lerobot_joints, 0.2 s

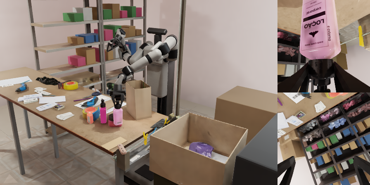R joints 41 76 127 -138 32 -38 -91, 278 -239 420, 78 2 -63, 27 89 38, 90. L joints -86 19 -95 -65 -30 10 -61, 608 184 166, 48 47 -74, -70 72 1, 34. Camera 1629 1280 800, -70 -63 -34, -67 74 0
{"right_j1.pos": 41.0, "right_j2.pos": 75.7, "right_j3.pos": 126.6, "right_j4.pos": -138.3, "right_j5.pos": 31.8, "right_j6.pos": -37.5, "right_j7.pos": -91.5, "right_grip.pos": 99, "left_j1.pos": -86.5, "left_j2.pos": 19.4, "left_j3.pos": -95.4, "left_j4.pos": -65.1, "left_j5.pos": -30.2, "left_j6.pos": 10.3, "left_j7.pos": -61.1, "left_grip.pos": 38}

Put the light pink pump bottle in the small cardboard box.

{"right_j1.pos": 41.0, "right_j2.pos": 75.7, "right_j3.pos": 126.6, "right_j4.pos": -138.3, "right_j5.pos": 31.8, "right_j6.pos": -37.5, "right_j7.pos": -91.5, "right_grip.pos": 99, "left_j1.pos": -92.9, "left_j2.pos": 23.0, "left_j3.pos": -92.0, "left_j4.pos": -65.8, "left_j5.pos": -26.6, "left_j6.pos": 4.0, "left_j7.pos": -64.4, "left_grip.pos": 26}
